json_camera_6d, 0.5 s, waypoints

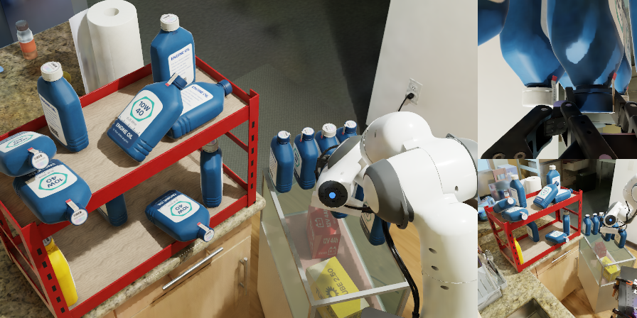R 296 2 1719, 24 -23 94, -96 -21 19, 38. Camera 1315, 0 -70 -72
{"arm": {"position": [0.296, 0.002, 1.719], "rotation": [-0.153, 0.950, 0.272, -0.959, -0.210, 0.191], "gripper": 0.038}}

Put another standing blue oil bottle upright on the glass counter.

{"arm": {"position": [0.295, 0.000, 1.731], "rotation": [-0.151, 0.950, 0.274, -0.959, -0.207, 0.191], "gripper": 0.000}}
